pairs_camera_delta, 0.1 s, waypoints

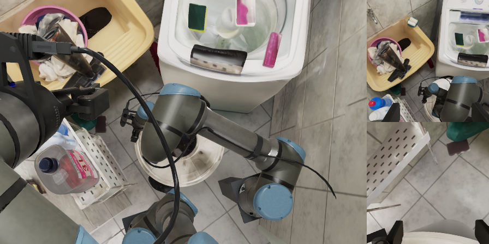R -248 43 1493, -34 29 89, 16 -92 36, 88. L -178 -52 455, 1 -34 94, 100 4 0, 87. Camera 1970, 0 -16 -99

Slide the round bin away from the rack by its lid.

R: position x=+7 y=+2 z=+2 rotation rx=-0.2 ry=+0.5 rz=+0.0 | L: position x=+0 y=+0 z=+1 rotation rx=+0.0 ry=+0.0 rz=+0.1
